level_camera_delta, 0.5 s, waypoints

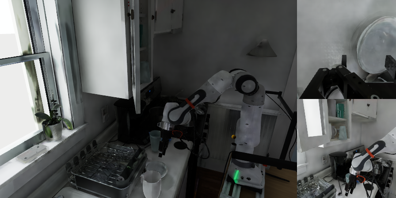R 88 791 1010, -17 91 -39, -34 -42 -84, 66. Camera 879, 0 37 93, 100 0 0

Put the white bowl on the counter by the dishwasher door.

R487559480505501496434
